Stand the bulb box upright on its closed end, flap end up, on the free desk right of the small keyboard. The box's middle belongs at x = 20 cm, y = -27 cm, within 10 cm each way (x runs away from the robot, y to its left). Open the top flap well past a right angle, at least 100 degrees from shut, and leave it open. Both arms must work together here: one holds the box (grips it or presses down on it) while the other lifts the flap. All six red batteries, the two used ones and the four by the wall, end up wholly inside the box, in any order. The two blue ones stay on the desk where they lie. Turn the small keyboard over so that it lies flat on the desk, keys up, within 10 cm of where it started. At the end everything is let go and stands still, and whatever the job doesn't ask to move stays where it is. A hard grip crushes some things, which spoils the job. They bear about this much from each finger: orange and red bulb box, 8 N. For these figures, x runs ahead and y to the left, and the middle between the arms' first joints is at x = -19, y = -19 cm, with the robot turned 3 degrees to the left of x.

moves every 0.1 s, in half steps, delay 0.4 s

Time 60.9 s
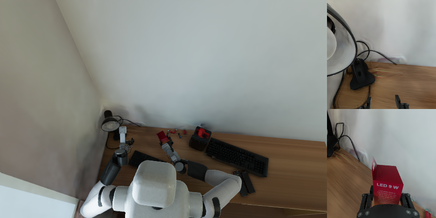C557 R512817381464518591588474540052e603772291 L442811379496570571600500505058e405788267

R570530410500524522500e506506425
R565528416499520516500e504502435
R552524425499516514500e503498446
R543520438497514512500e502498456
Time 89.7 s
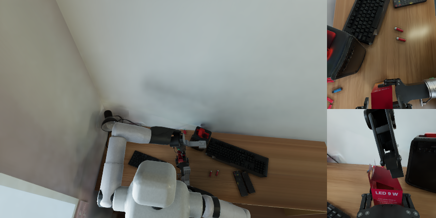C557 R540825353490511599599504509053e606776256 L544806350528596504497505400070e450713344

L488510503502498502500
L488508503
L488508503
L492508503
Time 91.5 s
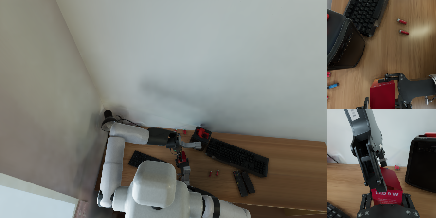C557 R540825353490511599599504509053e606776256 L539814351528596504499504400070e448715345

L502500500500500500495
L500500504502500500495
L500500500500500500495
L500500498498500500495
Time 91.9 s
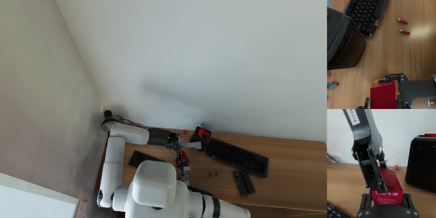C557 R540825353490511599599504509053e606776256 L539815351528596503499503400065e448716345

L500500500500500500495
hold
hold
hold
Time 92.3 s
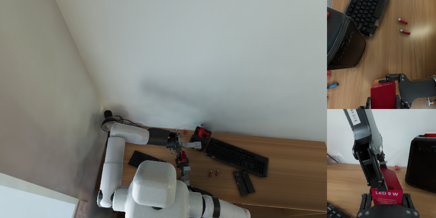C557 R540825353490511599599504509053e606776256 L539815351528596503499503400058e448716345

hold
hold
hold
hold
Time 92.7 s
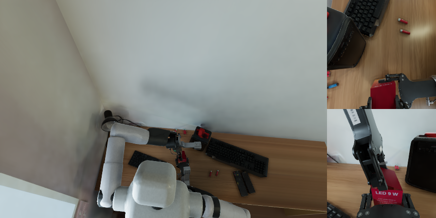C557 R540825353490511599599504509053e606776256 L539815351528596504499504400056e448716345

hold
hold
L500500500500500500495
L500500500500500500495
L500500500500500500495
hold
hold
L500500500500500500508
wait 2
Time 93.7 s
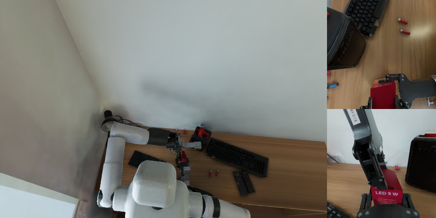C557 R540825353490511599599504509053e606776256 L539815351528596504499504400054e448716345

hold
L508492499
L514486501500500502500
L522482502
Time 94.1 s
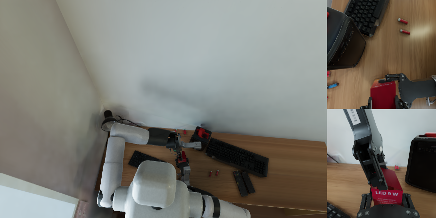C557 R540825353490511599599504509053e606776256 L539815351528596504499504400054e449716345

L528480504500500502500
L531484505
R498496500 L533486505
R496496500 L533492507500500500500
R496496500 L535496507500500502500
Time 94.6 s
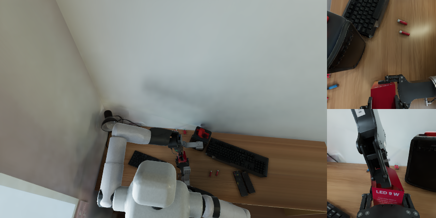C557 R540826353490512599600504509052e606776256 L542813351525597503499503400054e452715345

R496496500 L533502509
L527508510
L521514508502500502500
L518516504
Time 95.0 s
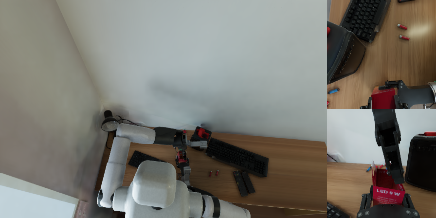C557 R540826353490512599599504509052e606776256 L548811351524597502499502400053e458715344

L510510503500500502519
L504504502500500502519
L500502502500500502512
hold
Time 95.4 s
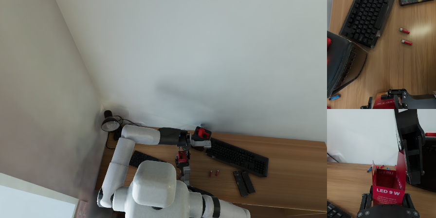C557 R540826353490511599599504510052e606776256 L553813353523597503499504400052e463716343

hold
hold
hold
L492470501
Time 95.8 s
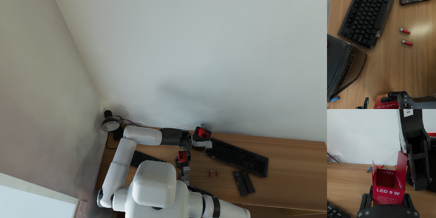C557 R540826353490511599599504510052e606776256 L553814353522597503499503400070e465716342

L486440501
L484420505
L482418506
L490448505
L498480502
hold
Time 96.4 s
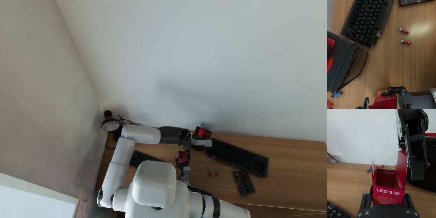C557 R540826353490511599599504510052e606776256 L550805353522598503499503400070e462712342

hold
hold
hold
L471500509501500484500
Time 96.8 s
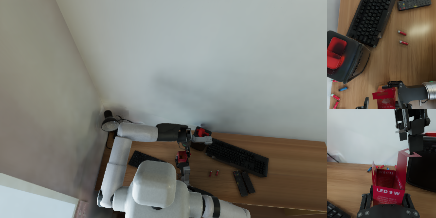C557 R540826353490511599599504510052e606776256 L549799353522597503499504400070e456708342

L445500515499500468500
L451504512498498478500
L474536502497500492500
L494562501499502494500
L490562501498500496500
L520534500
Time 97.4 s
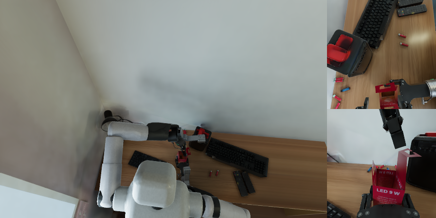C557 R540826353490511599599504510052e606776256 L542798356536593504500504400070e446710344

L549514504
L552488503
L542470502
L506432503e490478497
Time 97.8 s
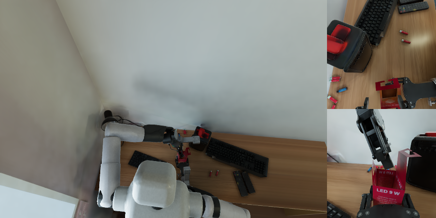C557 R540826353490511599599504510052e606776256 L542808357539592503499504400070e444714345

L474402500e455454492
L480432504
L496476504
hold
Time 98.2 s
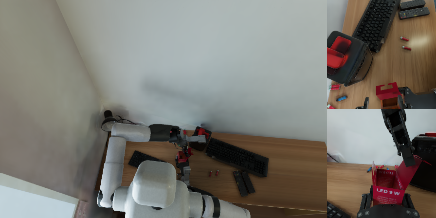C557 R540826353490511599599504509052e606776256 L549802357538593502499503400070e449713345

hold
hold
L503500494e498504500
L509500485498502496500e496512502
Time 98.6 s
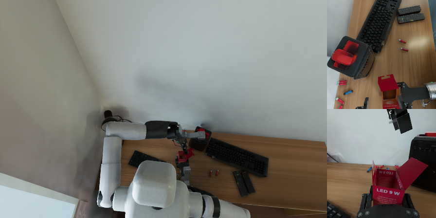C557 R540826353490511599599504509052e606776256 L547793357539592503499504400070e445710344

L520502472493504491500e495524506
L529500463491506487500e493538509
L538496453488506483500e491552509
L545490442486506479500e491564509
L549484440486506475500e489574507
L551474441483504471500e486584501
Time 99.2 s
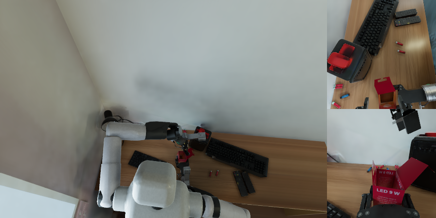C557 R540826353490511599599504509052e606776256 L550793353543590499497501400070e444714345

L549464446481502468500e482594498
L546454456481498464500e479602490
L540446470481494462500e478608480
L529442487481488462500e475612470
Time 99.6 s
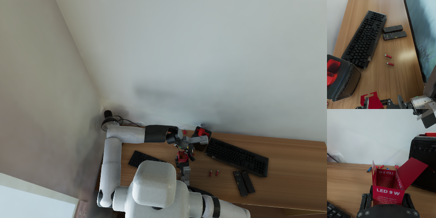C557 R540826353490511599599504509052e606776256 L560789342558581489492493401070e441728345

L517440509481482462500e474612460
L503442532483478461500e471612448
L483450554483472463500e470610434
L462462574483464467500e467606423
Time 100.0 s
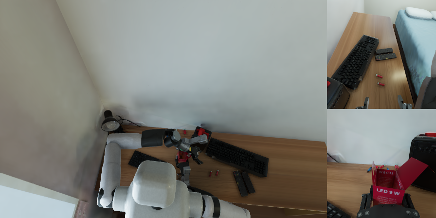C557 R540826353490511599599504509052e606776256 L568779336577561484492483402070e437748342

L442480591485458471500e466600413
L420500601486456475500e465590403
L399524607486452481500e463580393
L377544607487448487500e462568387
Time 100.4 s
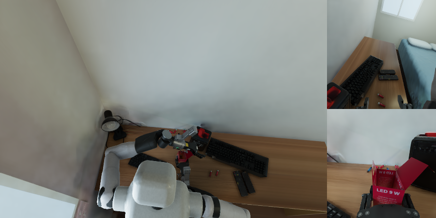C557 R540826353490511599599504509052e606776256 L565768347592538496506474404070e431769330

L358562599488448495500e464556383
L341580588490448501500e464542381
L328590573491448507500e463530379
L318598554489448513500e466518381
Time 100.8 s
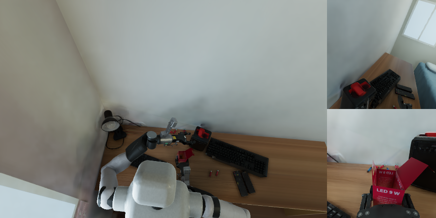C557 R540826353490511599599504509052e606776256 L546770369593525526534465413070e424785310

L314596534492452519500e466506385
L313592516494456523500e466494390
L317586502494460525500e469486396
L326576487492464527500e472480406
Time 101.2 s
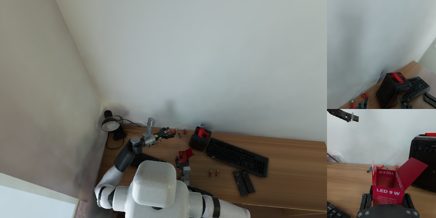C557 R540826353490511599599504509052e606776256 L512786385576531557565463433070e417792286

L336564478494468527500e474474414
L351550473496472528500e475470424
L367542467494478527500e478470434
L387528468496482524500e483472443
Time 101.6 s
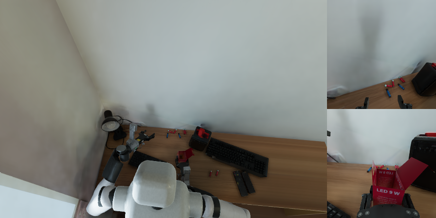C557 R540826353490511599599504509052e606776256 L474803387550545574587475457070e411791266

L405522472498484520500e486474453
L428514476497488516500e487476465
L446510481497492514500e490482475
L469504489499496508500e495490484
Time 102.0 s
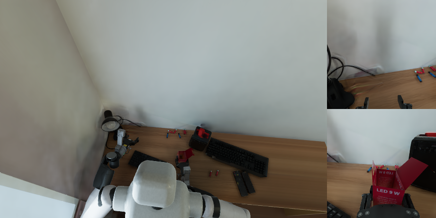C557 R540826353490511599599504509052e606776256 L447811382527554579596491473070e406785253

L485504493e499496492
L494502497
hold
hold
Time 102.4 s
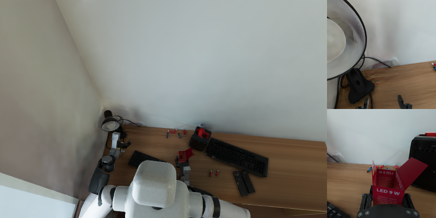C557 R540826353490511599599504509052e606776256 L436813378518557580598500479070e405782247

hold
R500500500500500500515
R500500500500500500515
R500500500500500500509
hold
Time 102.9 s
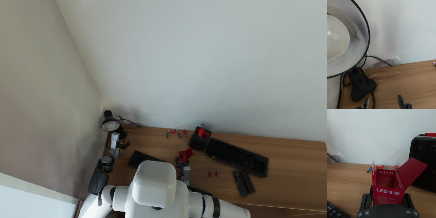C557 R540826353490511599599504509052e606776256 L435813378517557580598500479070e404782247

hold
hold
hold
R501498488
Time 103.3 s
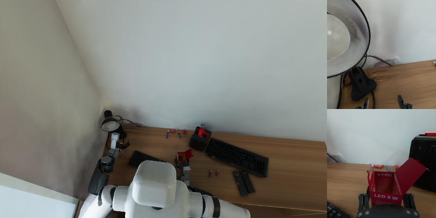C557 R540826353490511599599504509066e606776256 L435813378517557580598500479070e404781246

R502494476
R505496467
R505496467
R505496467
R504500476
R505488461
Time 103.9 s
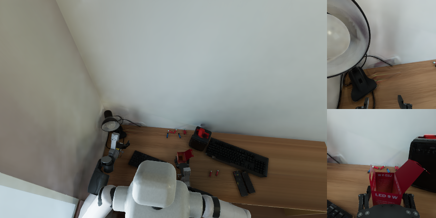C557 R540824350490510599599504510066e607775255 L435813378517557580598500479070e404781246

R507470443
R522444454496500500460
R538422477496500500460
R545406492500500498469
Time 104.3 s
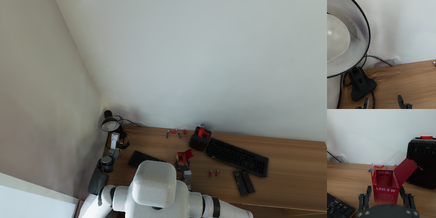C557 R541821344490510599599504509066e610770253 L435813378517557580598500479070e404781246

R545406492500500498488e547398508
R528446494e526436502
R510486495
R504504496
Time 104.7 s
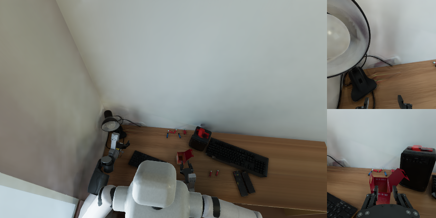C557 R546806339490511599599505509026e616759252 L435813378517557580598500479070e404781246

R502502498
R502504498
R502504498
R502502500
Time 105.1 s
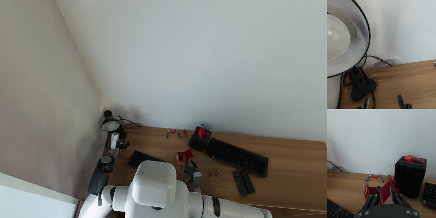C557 R549799338490511599599504510022e620750253 L435813378517557580598500479070e404781246

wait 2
R502504500498498498500e502496504
R500514500494496499500e505490510
R498526500490494497500e506488518
R502538502483492493500e508480523
R512548501479490492500e512470527
R524552498477492490500e512462527
R542558496475496488500e512456523
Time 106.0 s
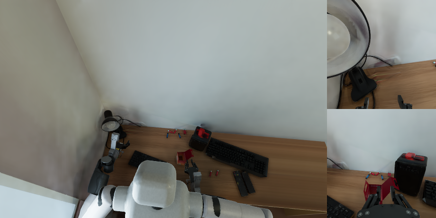C557 R550802337488516598599504511022e621748254 L435813378517557580598500479070e404781246

R558558493473500488500e510450517
R573556490473504488500e509446509
R585550485473508488500e506444499
R594544478473514490500e503446490
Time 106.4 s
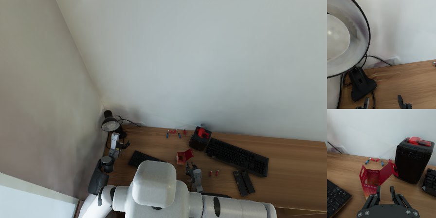C557 R554815336485535592599501515022e623741258 L435813378517557580598500479070e404781246

R596538472473520494500e500450482
R591534466476522498500e498458474
R580524469482522502500e495466466
R568514478486524503500e495476464
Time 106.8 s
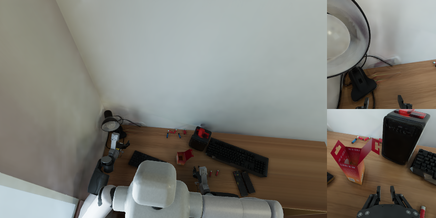C557 R571827331494555583600497509022e625731259 L435813378517557580598500479070e404781246

R553508485490522505500e495484468
R535504489494516505500e496488476
R521502492498508502500e497494484
R510500497e499496492
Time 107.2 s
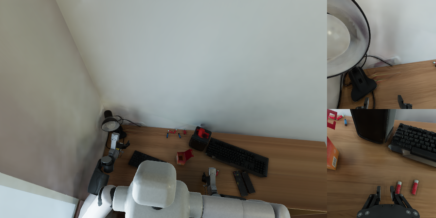C557 R587834323507569572600498493022e624724254 L435813378517557580598500479070e404781246

hold
hold
hold
hold
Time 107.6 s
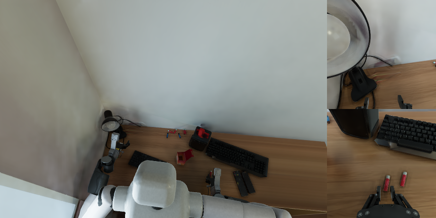C557 R592835321510571570599499486022e624722251 L435813378517557580598500479070e404781246

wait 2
R501508508
R501518516
R500520522
R499522516
R497522512
R496518504
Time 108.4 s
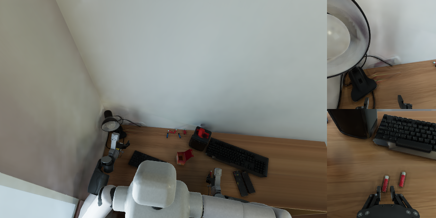C557 R593837322510571570599500486022e624724252 L435813378517557580598500479070e404781246

R496512500
R498506498498498500478
R498504498498498500478
R500502500500500500491
